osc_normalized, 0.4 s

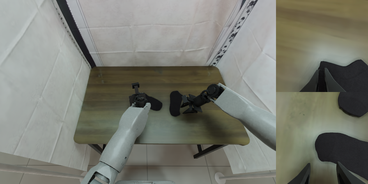R 535 -214 58, -6 56 -83, 99 12 0, 39. L 648 78 22, 69 19 -70, 25 -97 -1, 9. Base. Head 0 56. Camera 160 58 797, 56 0 -83, 1 -100 0

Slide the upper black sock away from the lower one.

[-0.002, 0.057, 0.008, 0.048, -0.007, -0.221, 0.12, -0.030, 0.277, 0.007, -0.007, -0.017, 0.194, 1.00, 0.000, 0.000, 0.000, 0.000, 0.000]
